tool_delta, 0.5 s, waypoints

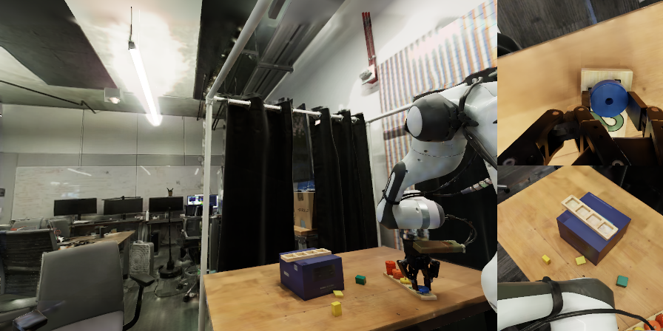R 607 363 776, 0 100 0, -100 0 4, 37. Camera 395, 1 -14 99, 100 4 0

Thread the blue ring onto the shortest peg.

R500501505500500500463
